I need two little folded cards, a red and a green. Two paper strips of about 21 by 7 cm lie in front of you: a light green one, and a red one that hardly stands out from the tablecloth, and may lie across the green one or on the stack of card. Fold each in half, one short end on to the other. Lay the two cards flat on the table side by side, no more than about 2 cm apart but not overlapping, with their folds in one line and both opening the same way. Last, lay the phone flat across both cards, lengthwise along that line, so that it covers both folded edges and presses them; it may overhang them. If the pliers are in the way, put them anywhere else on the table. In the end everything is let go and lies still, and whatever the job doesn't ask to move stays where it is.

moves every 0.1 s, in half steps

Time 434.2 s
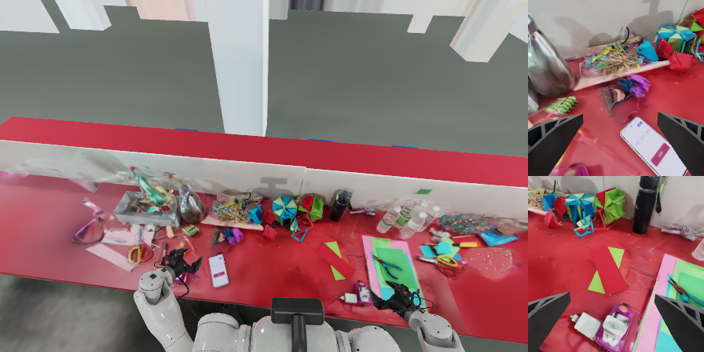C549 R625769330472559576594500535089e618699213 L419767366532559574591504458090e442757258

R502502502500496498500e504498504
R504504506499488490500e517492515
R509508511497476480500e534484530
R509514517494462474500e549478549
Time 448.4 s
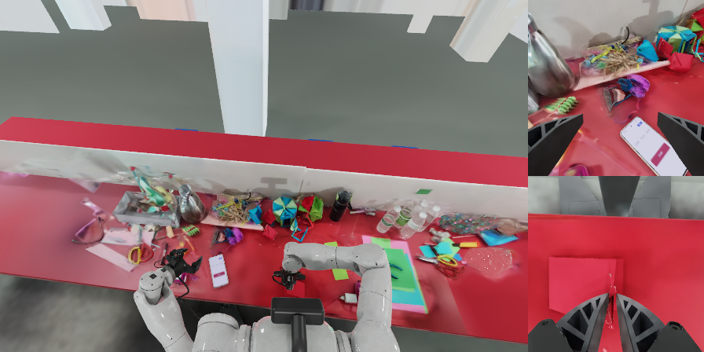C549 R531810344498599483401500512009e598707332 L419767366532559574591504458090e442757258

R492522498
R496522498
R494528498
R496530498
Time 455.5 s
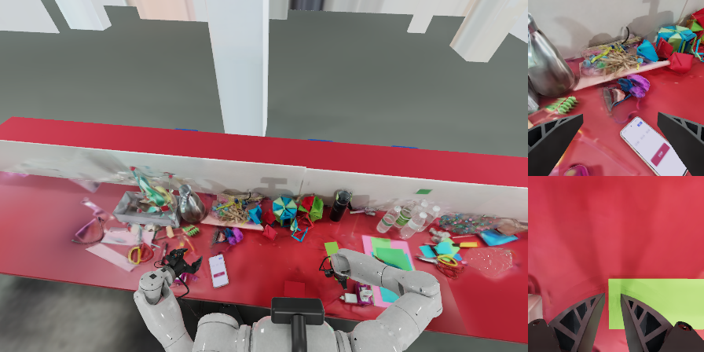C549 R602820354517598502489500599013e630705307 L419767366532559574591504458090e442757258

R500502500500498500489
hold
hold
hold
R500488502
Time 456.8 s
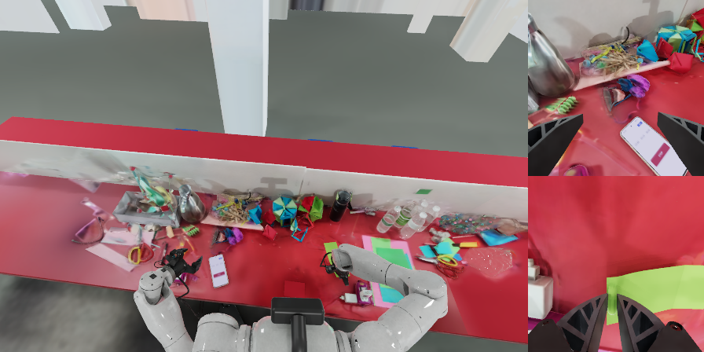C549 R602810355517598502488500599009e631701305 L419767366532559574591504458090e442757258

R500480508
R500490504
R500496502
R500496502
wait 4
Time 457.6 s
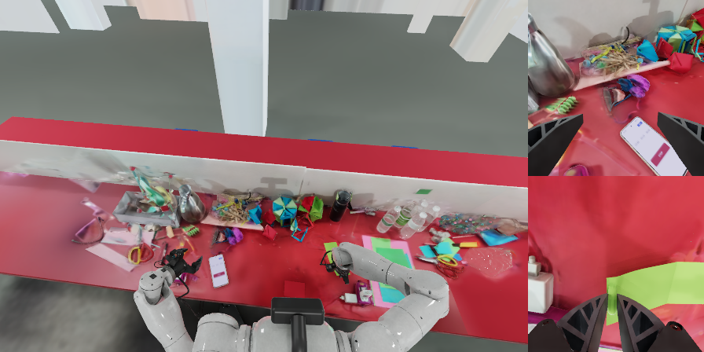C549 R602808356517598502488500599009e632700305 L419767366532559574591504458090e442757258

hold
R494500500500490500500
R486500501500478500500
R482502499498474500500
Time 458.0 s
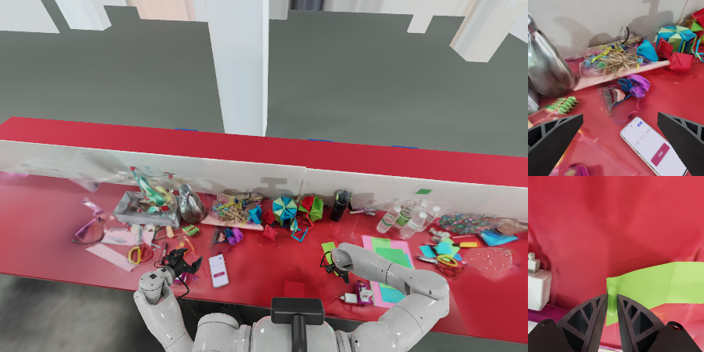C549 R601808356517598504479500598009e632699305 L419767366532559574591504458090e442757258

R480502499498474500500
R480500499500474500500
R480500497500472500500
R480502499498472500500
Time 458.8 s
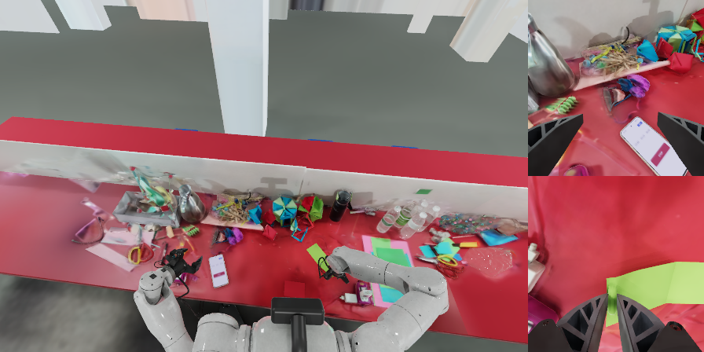C549 R594808357515598510444500583009e631698307 L419767366532559574591504458090e442757258

R480502499500474500500
R480500499500474500500
R480500497498472500500
R480502497498472500500
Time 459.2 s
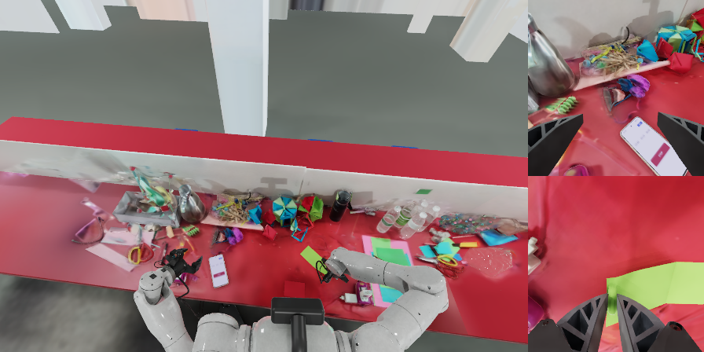C549 R590808357513598512430500571009e630697308 L419767366532559574591504458090e442757258

R482502497500474500500
R482502497500474502500
R482500497498474502500
R484500497500474500500
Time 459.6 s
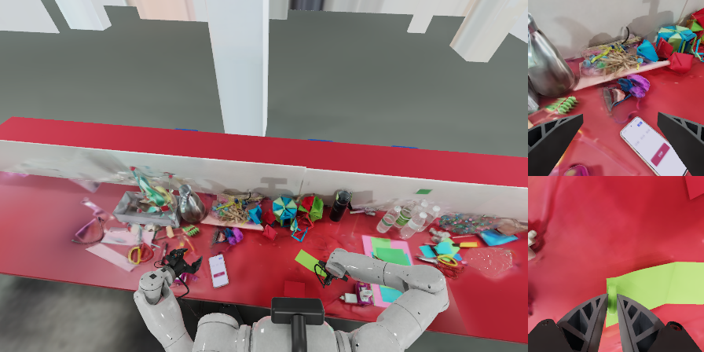C549 R587808357510598514418500557009e630696308 L419767366532559574591504458090e442757258

R482502499500474500500
R486502497498484500500
R490500499500486500500
R488500497500482500500
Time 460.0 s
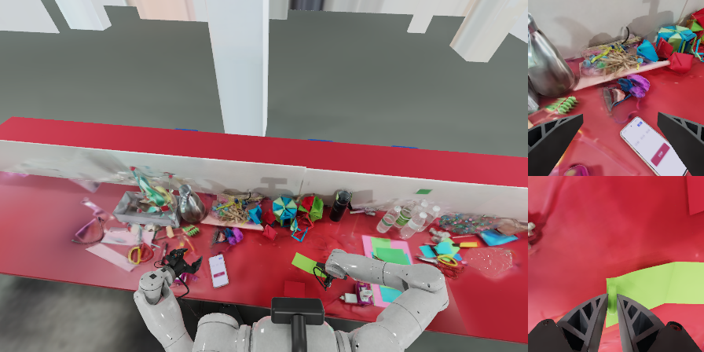C549 R585808357508598516411500546009e629695309 L419767366532559574591504458090e442757258

R488502495498482500500
R490502499500484500500
R490502499500484500500
R490502497498484500500
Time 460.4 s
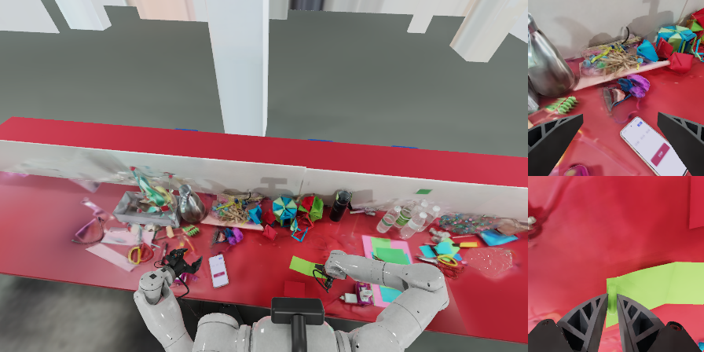C549 R583808356506598516406500535009e629695309 L419767366532559574591504458090e442757258

R490500499500488500500
R490500499500488500500
R490502497498486500500
R490502497500486500500
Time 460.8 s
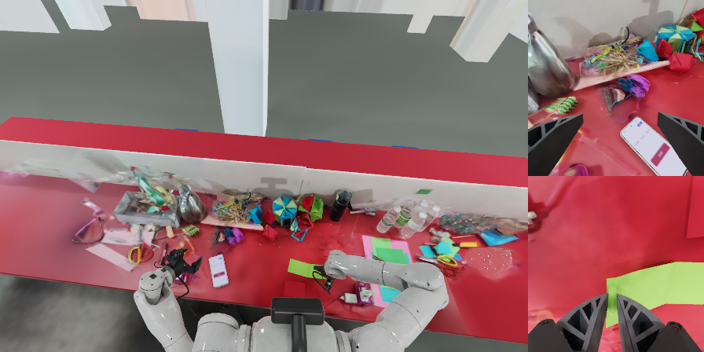C549 R581808356505598517404500527009e629695310 L419767366532559574591504458090e442757258

R490502499500486500500
R490502497498486500500
R490500499500486500500
R492500498500486500500
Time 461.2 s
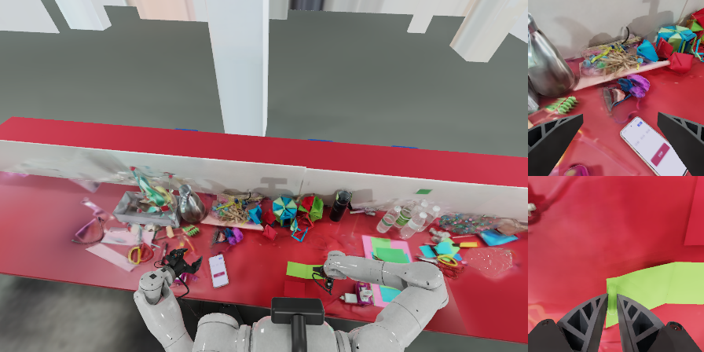C549 R580808356503598518402500518009e629694310 L419767366532559574591504458090e442757258

R490502495498486500500
R494502496500492500500
hold
hold
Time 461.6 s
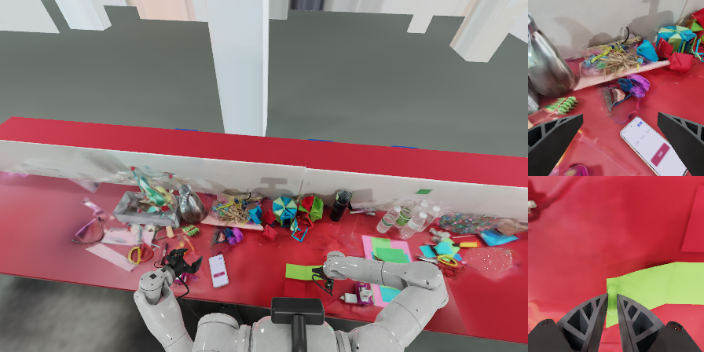C549 R579808356502598518401500513009e628694310 L419767366532559574591504458090e442757258

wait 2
R494490498
R488480499
R484474499
R488480499
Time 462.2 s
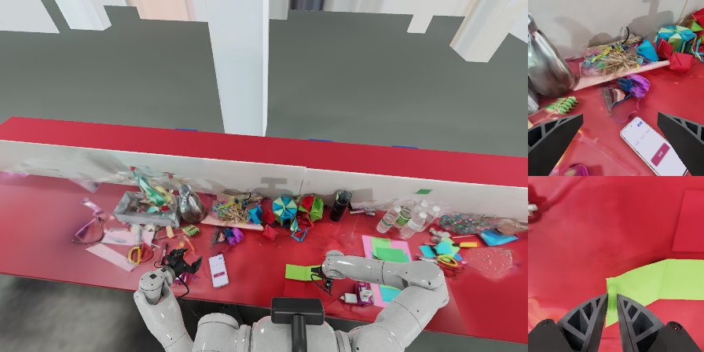C549 R577804355502598518401500512009e628693310 L419767366532559574591504458090e442757258

R486482499
R484480499498498500500
R480476499
R484482501
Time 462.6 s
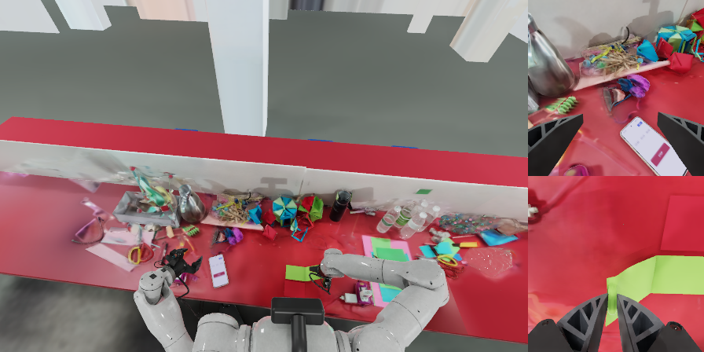C549 R574801355502599517401500512009e628691311 L419767366532559574591504458090e442757258

R480484501
R476482501
R472480502
R480486501
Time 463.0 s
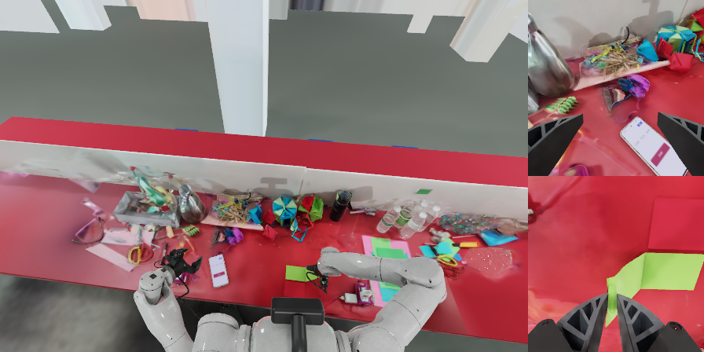C549 R570797355502599517401500512009e627690313 L419767366532559574591504458090e442757258

R478488501
R474488504
R470486504
R476490503
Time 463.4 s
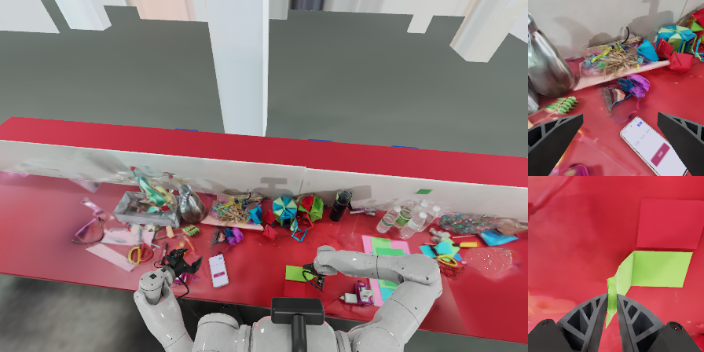C549 R565795356502599517401500512009e624690315 L419767366532559574591504458090e442757258

R476492503
R472492504
R470494504
R476496501
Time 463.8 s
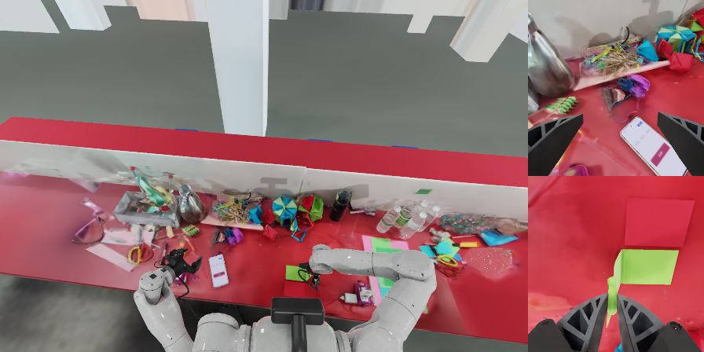C549 R560793357502599517401500512008e621689318 L419767366532559574591504458090e442757258

R476498501
R472500504
R468502504
R476502501
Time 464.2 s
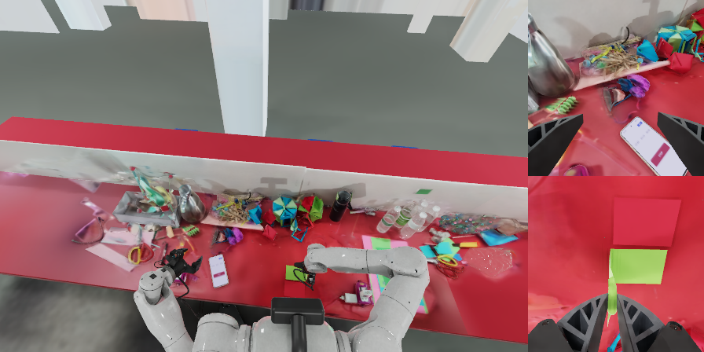C549 R555793357502599517401500512008e618690322 L419767366532559574591504458090e442757258

R476504501
R474506502
R470508502
R476506501
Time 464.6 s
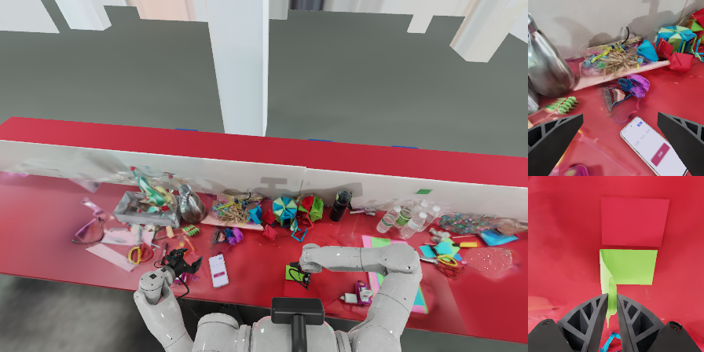C549 R550794358502599517401500512008e614691325 L419767366532559574591504458090e442757258

R476510501
R474512502
R472514502
R478510501
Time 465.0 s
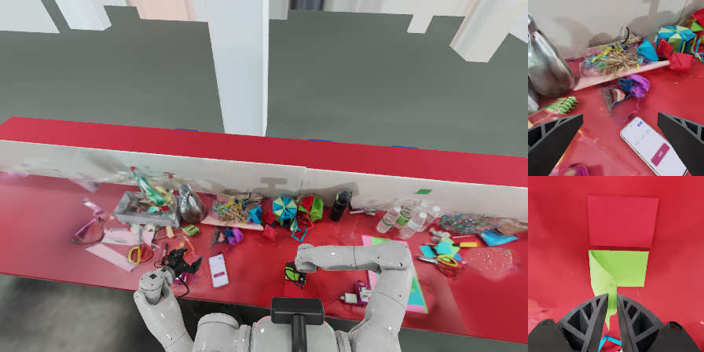C549 R545796358502598517401500512008e609693328 L419767366532559574591504458090e442757258

R478514501
R476518501
R474520500
R480514499
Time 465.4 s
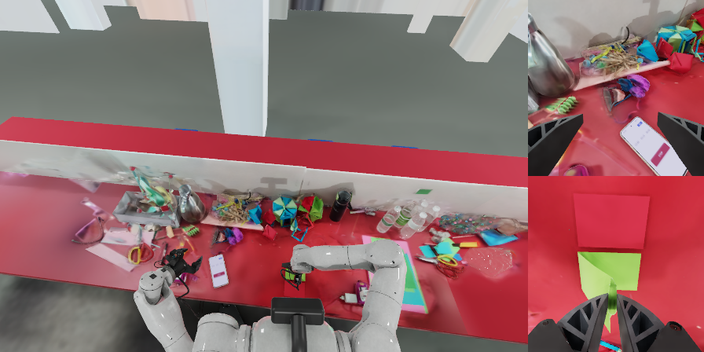C549 R541799359502598517401500512008e605695330 L419767366532559574591504458090e442757258

R482516501
R480520501
R478524501
R482518501
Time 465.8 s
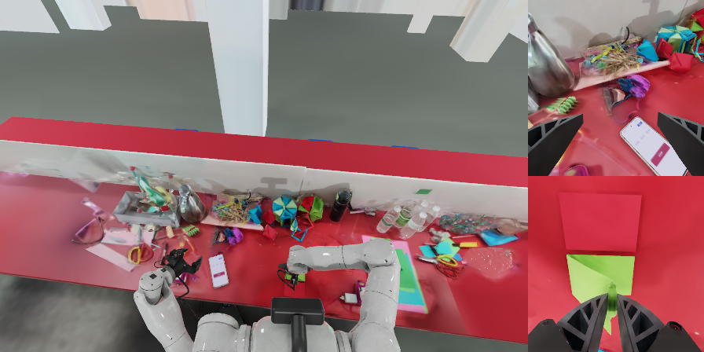C549 R538803359502599517401500512008e602698332 L419767366532559574591504458090e442757258

R484520501
R484524501
R484528501
R488520501
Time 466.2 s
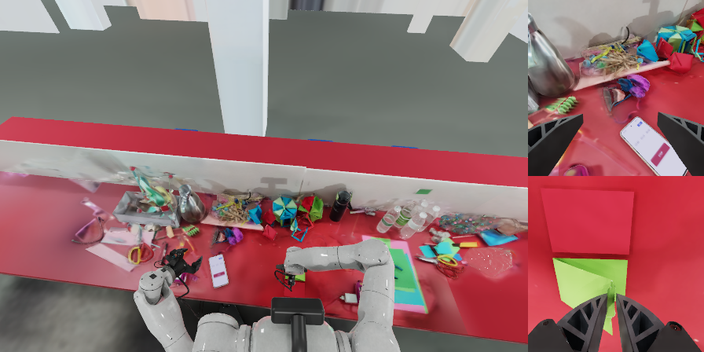C549 R535807360502599517401500512008e598700333 L419767366532559574591504458090e442757258

R490522499
R490526499
R490530499
R492522500
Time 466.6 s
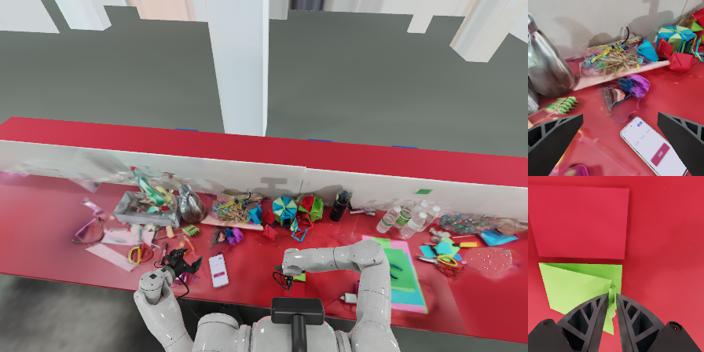C549 R533811360502599517401500512008e595703334 L419767366532559574591504458090e442757258

R494524500
R494528498
R494530496
R496522498
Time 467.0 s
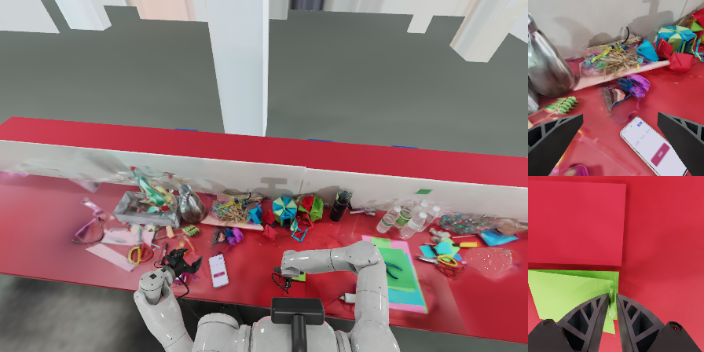C549 R532816360502599517401500512008e593706334 L419767366532559574591504458090e442757258

R498512500500500500511
R500506500500500500511
R498504498500500500508
hold
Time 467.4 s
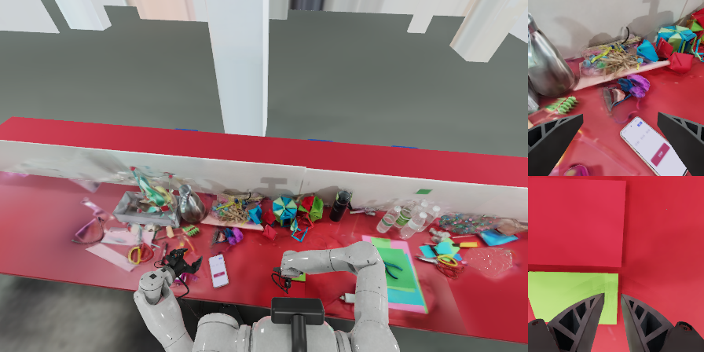C549 R532817360502599517401500512018e593707334 L419767366532559574591504458090e442757258

hold
hold
R500488500500500500508
R500476500500500500508
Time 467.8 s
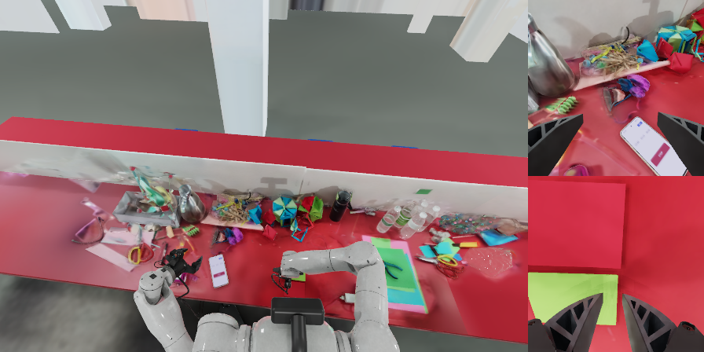C549 R532816360502599517401500511023e593706334 L419767366532559574591504458090e442757258

R500474500500500500505
R500474502
R500470500
R500466502
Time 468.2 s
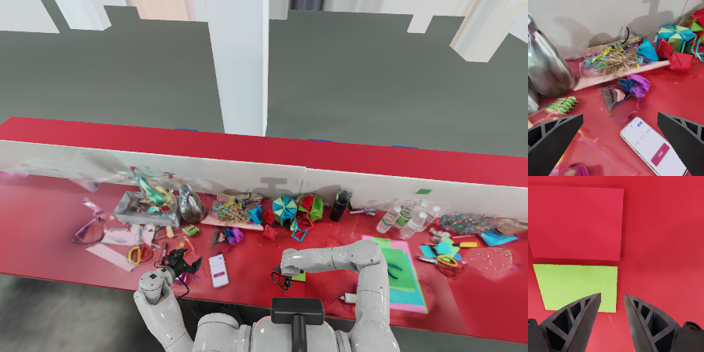C549 R532811360502599517401501511026e594703334 L419767366532559574591504458090e442757258

R500466500
R500468500
R500480500
R500492500
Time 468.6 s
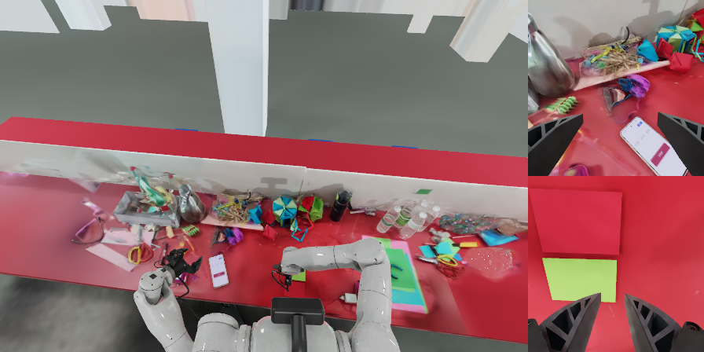C549 R532806360502598517401500511026e596701334 L419767366532559574591504458090e442757258

hold
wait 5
R513498513502500500500e510496497
R547492543506498500500e531486488
R595484578510498499500e561472476
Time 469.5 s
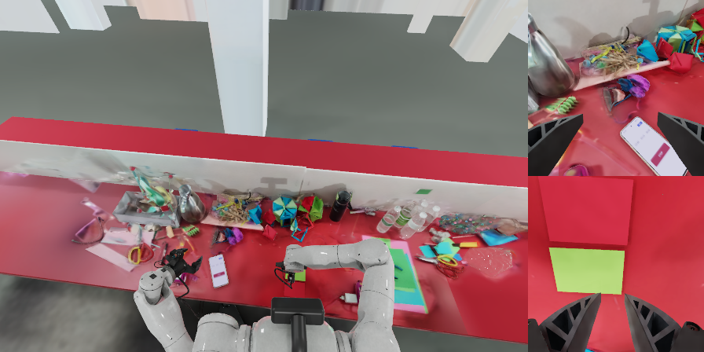C549 R537805365501598519400500509026e601698332 L419767366532559574591504458090e442757258

R646474599512498497500e586462459
R686464599512500495500e601456440
R713458579508502496500e606458424
R723456547e603462408
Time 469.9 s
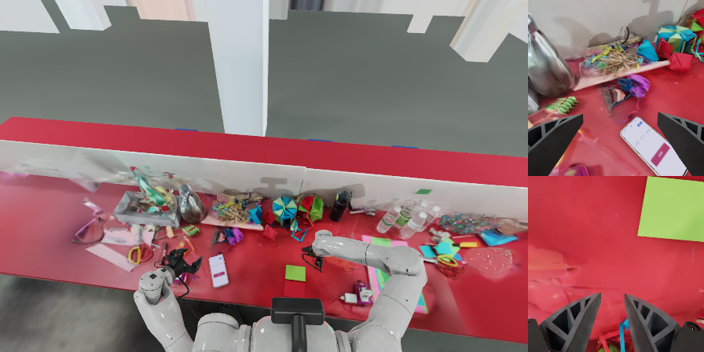C549 R573797382502597525400501506026e619691320 L419767366532559574591504458090e442757258

R719460511496506498500e594472400
R697468478492508500500e578484399
R664478462492510502500e561494408
R621488455490508503500e542500427
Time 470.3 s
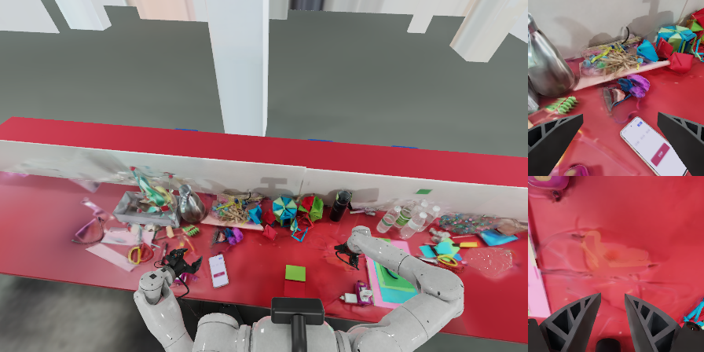C549 R609792377502598519400501509026e634687302 L419767366532559574591504458090e442757258

R572494468494506502500e523502455
R529498488e509500481
R508500498
hold
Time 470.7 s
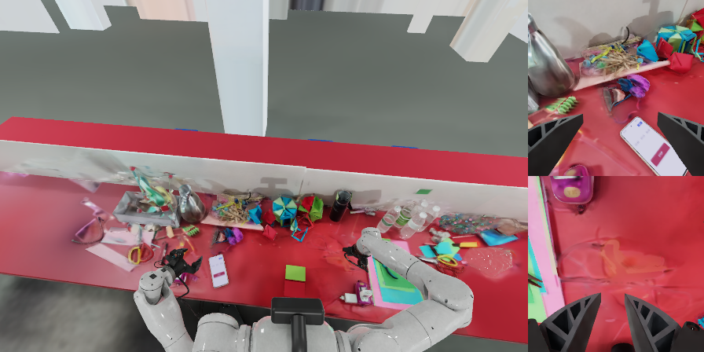C549 R615791374502598517401500512026e636687297 L419767366532559574591504458090e442757258

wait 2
L502500504e498500502
L513500511502506504500e496500506
L526498525503514510500e491498515
L538498538505522514500e483498525
